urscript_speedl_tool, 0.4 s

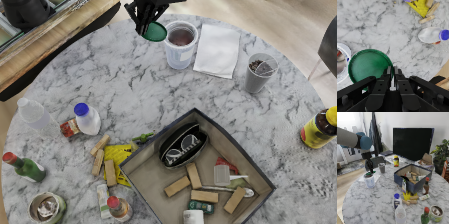R -72 571 551, -28 95 -16, -79 -33 -53, 4. Camera 819, 0 89 45, 100 0 0

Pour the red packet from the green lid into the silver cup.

speedl(in_tool([0.001, 0.003, 0.002, 0.03, 0.00, -0.01]), a=5)
rq_move(254)
